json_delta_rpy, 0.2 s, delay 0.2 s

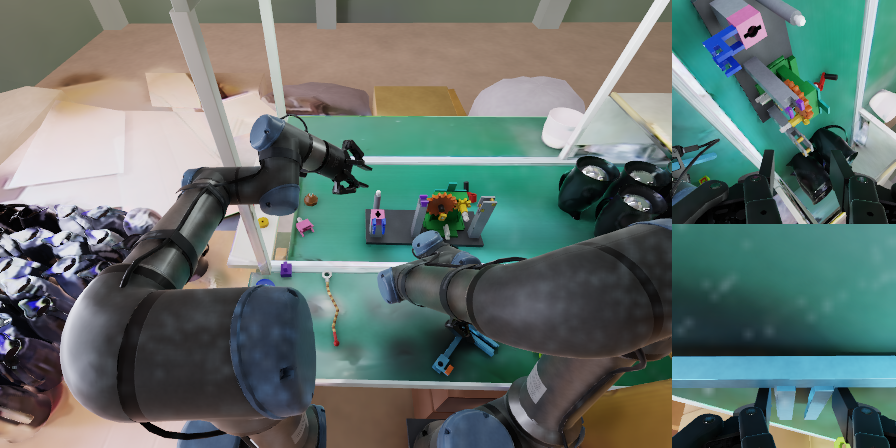R 291 -362 16, -45 -50 -74, 76 -65 -2, 43. L 572 -53 332, 32 -69 -65, 78 -20 59, 40. Camera -85 -1 914, 65 2 -76, 3 -100 -1

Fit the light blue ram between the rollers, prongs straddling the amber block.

{"right": {"grip": 0.00}}
